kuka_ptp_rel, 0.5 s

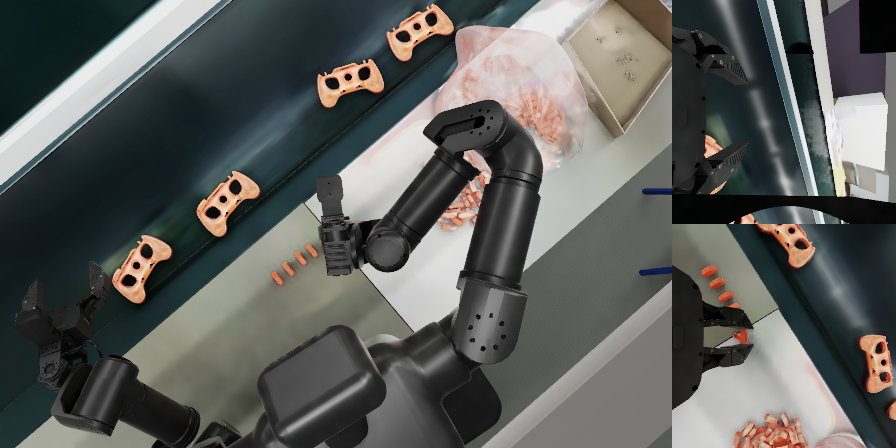R joints -86 -51 127 -150 -139 -45 -78, 249 -152 37, 14 -6 -99, -42 -91 0, 30. L joints 1 10 23 -132 -28 66 -61, 480 359 111, 78 -17 -60, -23 -97 -3, 108. Camera 211 -120 1350, 4 -2 -100, -54 -84 0

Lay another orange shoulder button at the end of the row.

R: PTP_REL {A1 -4.85, A2 12.32, A3 12.72, A4 -1.33, A5 16.07, A6 -0.30, A7 -1.89}
R: GRIP(24.2)
